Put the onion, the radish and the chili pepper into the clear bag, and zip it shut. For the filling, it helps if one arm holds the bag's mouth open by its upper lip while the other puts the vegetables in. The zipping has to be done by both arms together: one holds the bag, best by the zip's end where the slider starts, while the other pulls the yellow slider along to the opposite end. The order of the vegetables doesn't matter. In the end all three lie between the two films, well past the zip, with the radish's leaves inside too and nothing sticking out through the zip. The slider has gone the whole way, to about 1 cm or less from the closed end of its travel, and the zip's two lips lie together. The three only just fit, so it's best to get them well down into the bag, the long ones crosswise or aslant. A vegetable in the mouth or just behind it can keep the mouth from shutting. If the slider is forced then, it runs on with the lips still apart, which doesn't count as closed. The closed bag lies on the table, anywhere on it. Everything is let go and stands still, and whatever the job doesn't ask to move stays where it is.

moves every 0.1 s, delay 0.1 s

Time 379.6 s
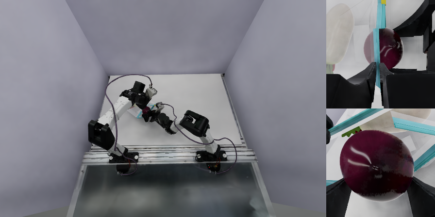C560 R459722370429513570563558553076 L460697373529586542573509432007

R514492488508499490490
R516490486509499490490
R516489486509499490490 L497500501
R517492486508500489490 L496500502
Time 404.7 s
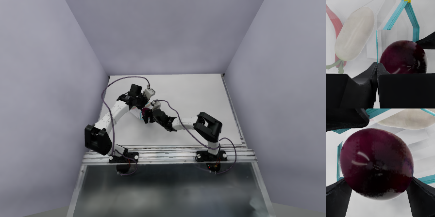C560 R463715362433538564574542552074 L458697374532581550573514433002

R502500503 L499502498
R501500503 L499502499
R500496502 L496502501
R499493501 L495501502
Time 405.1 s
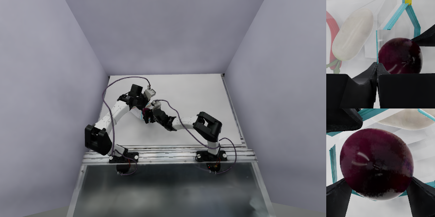C560 R464717363434541563575542551074 L459697373533581549572512432002

R498492501 L494501504
R498493501 L494501504
R499492501502500502505 L494501503
R499492502 L495501503
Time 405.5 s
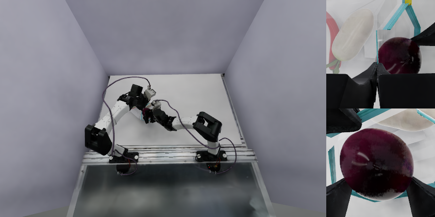C560 R464717363434541563575542551074 L459697373533581548572511432002

R500492503502500502514 L495501503
R500492503502500502508 L496501503
R501493503502500501506 L497500503
R503498500 L498498504
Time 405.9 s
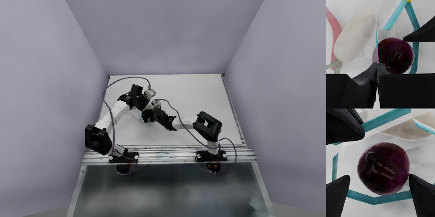C560 R463715364433538564574543551084 L459698372532582547572511432002

R510500491 L498497505503500501499
R516497485499499497500 L498496505503500500499
R523492479499500497500 L499496505503500500499
R531491474499500496500 L499496505503500500499
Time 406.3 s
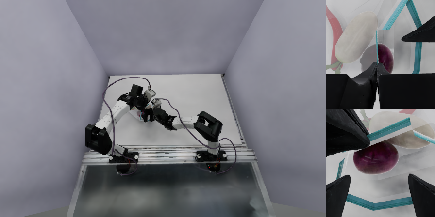C560 R463711364433535565573544552083 L458698372531583547572511432002

R536493468498500494500 L499496504
R537497462496499493500 L500496504
R532507464495498491500 L500497504
R529507464489500493488 L498488507502501499499
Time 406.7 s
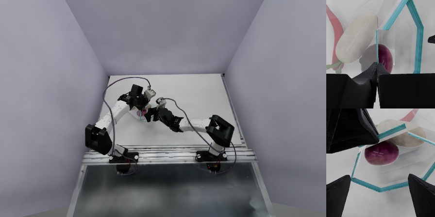C560 R470700359432529567571546553083 L458698373531582548572512432002

R527508464482502494488 L496480509501502498499
R525507460475504495481 L498473509500505498499
R523502458472505497489 L503471506498507498499
R520498461470506499482 L513477497495512498499
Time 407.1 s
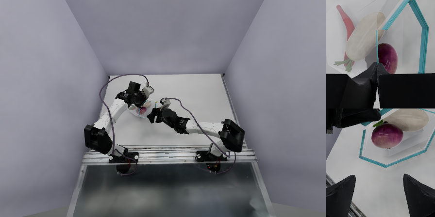C560 R475693352432534565571554545065 L456692377531580552573516433002

R519496464469507500489 L518483489493515498499
R520500467468507500482 L523487483492517498499
R520502467468506500489 L527489480492518498499
R519505467467504500482 L531493477493519498499
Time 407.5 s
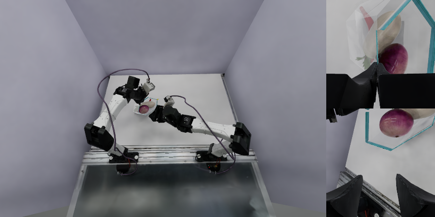C560 R477683345433542562567569525045 L458685378536580548566515426002

R519505469467504500489 L536497475493521498499
R519505473467504501482 L537501474493522498499
R520505477467505501489 L536502475494521498499
R522506481467505501482 L527502481495516498499
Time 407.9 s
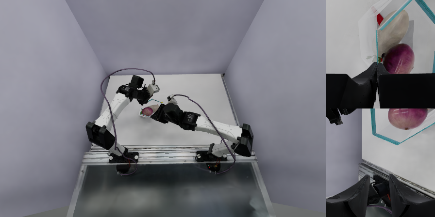C560 R478677340432551553562579503025 L466684374544581539553512416002

R521506483467505502488 L519501484495511498499
R521507484467504503486 L512500489496507498499
R520507485467504503493 L510499491496505498499
R519508488467504503492 L510499491496504498499
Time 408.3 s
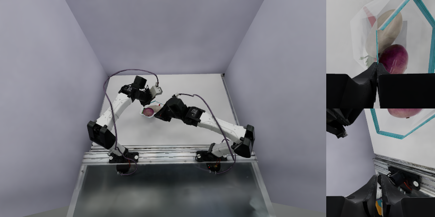C560 R482673341432557546554581478004 L470684373547581535545512412002

R518507489467503504500 L510499491496504498499
R517509492467503505500 L509500492496503498499
R516513494466503504500 L506500493497502499499
R514515496467502504500 L503500496
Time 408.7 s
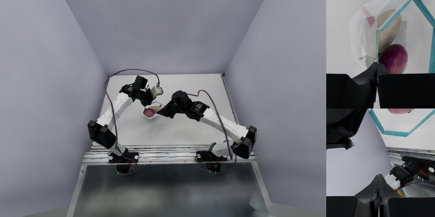C560 R486670344429560537543578455000 L472684371549582531543509410002

R512517496469501503500 L501500498
R509520494472500502500
R507521492475499501500
R506519490478498501500
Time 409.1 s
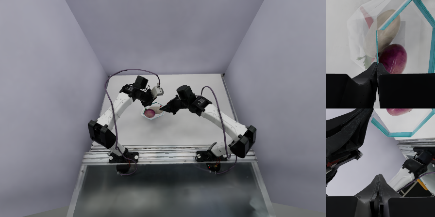C560 R490669349427561530533571438000 L472684370549582530542508410002

R505518490480497500500
R505518491480497500500
R505519492481498499500
R505519492481498499500
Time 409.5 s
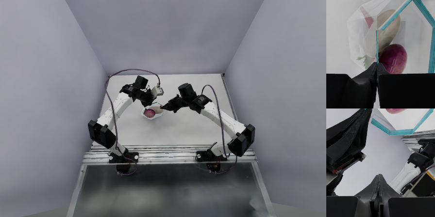C560 R490669351424560525529566430000 L472684370549582530542508410002

R504518488484497498500
R503517486486497497500
R503516485488496497500
R503517485489496497500
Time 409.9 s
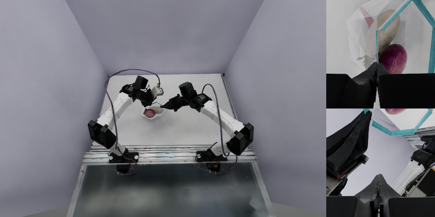C560 R491669352423560523527562427000 L472684370549582530542507410002

R503517486489497496500
R503518486489497496500
R503517487490497496500
R503514490492498497500
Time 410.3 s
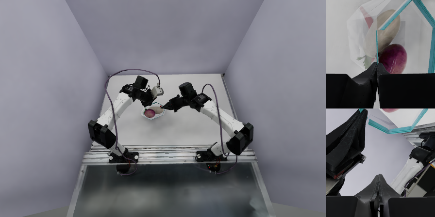C560 R491670351423561519529559425000 L472684370549582530542507410002

R503511492495499497500
R502507495497499498500
R502506498
R501505500
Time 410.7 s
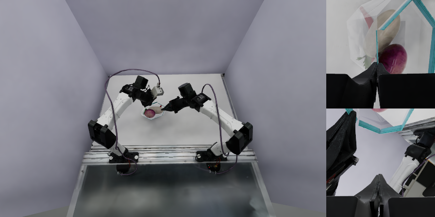C560 R492672349424564514531554422000 L472684370549582530542507410002

R500504500
R500503500
R500503501
R500502501
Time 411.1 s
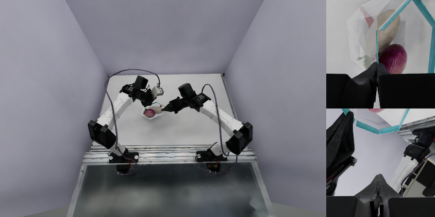C560 R492673348425564514531553422000 L472684370549582530543507410002

hold
hold
hold
hold
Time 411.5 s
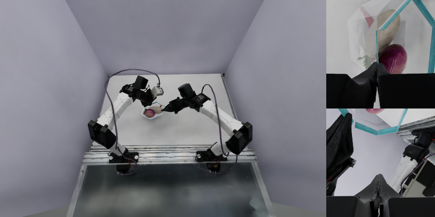C560 R492673348425565513532553421000 L472684370549582530543508410002

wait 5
R494503501506500494500 L500500500498501498499
R487507500511500488500 L500500500495501497499
R482510500516500483500 L500500500493501496499
R479506499519500480500 L501499498490501495499
R482504501520501479500 L498499496489500495499
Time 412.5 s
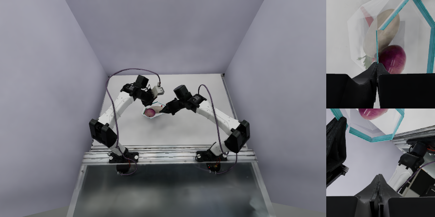C560 R488678347431571517538555426000 L473684371550582528542505409002

R485505504521502478500 L497499494488500495499
R487509506520502476500 L497499492487501495499
R489511508519502475500 L498499491487501494499
R490512512518502474500 L497499491489501495499
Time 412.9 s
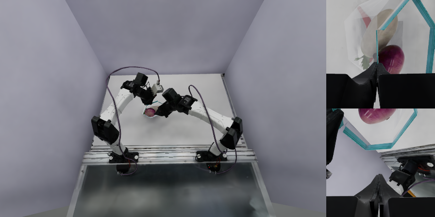C560 R480681346444578529550559437000 L473684373552582522543497410002

R492513513518501473500 L497500490492501496499
R495514514516501474500 L498499490494501497499
R498514513515501476500 L498498492495501498499
R503508510511501482500 L498498492496501498499
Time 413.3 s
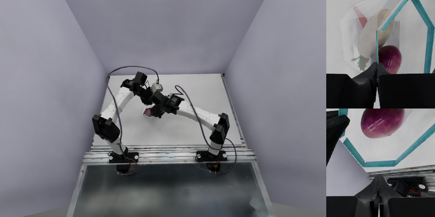C560 R474687349462584539564555446000 L473685372554582518543492410002

R506505509509501488500 L498498494496501498499
R506502509506501492500 L498499496
R504500509505501495500 L499500498
R503500507504501496500
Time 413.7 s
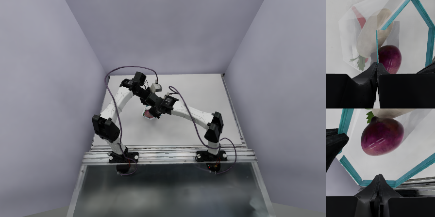C560 R474691352470585544569551449000 L472684371555582515543488410002

R502500507504501497500
R502498509505501497500
R501499510505501498500
R501502511504502498500
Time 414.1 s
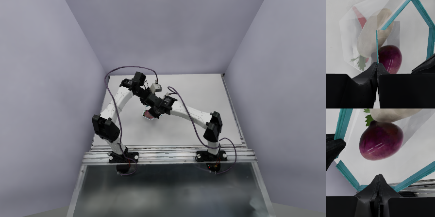C560 R473693352472585544570549449000 L472684370556582515542487410002

R501502511504502498500
R502501509504502498500
R502500507504502497500
R504498506504502497500
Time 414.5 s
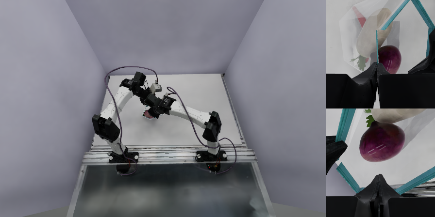C560 R472694353472585544570550449000 L473685370556582514542487410002

R504499506503502497500
R505498507503502498500
R505497507503502498500
R504497505503501498500
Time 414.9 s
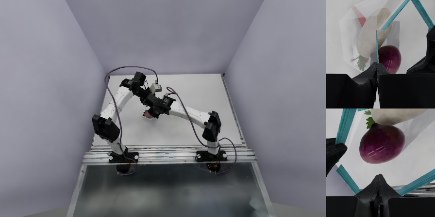C560 R472694354472585545570550449000 L473685370556582514542487410002

R503497503
R502497502
R501497501
R500497500
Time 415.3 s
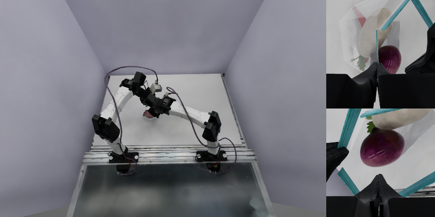C560 R473694355474584547571550450000 L473685370556582514542487410002

R500498499
hold
hold
hold
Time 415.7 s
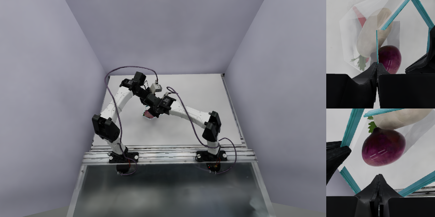C560 R473694355474584548571550450000 L473685370556582515542488410002

hold
hold
hold
hold
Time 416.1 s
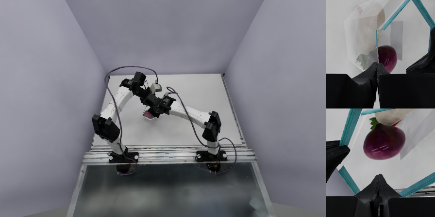C560 R473694355474584548571550450000 L473685371556582515542488410002

hold
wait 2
R497506501498504499500
R495512503496509498500 L499500500498499500499
R493517505495513496500
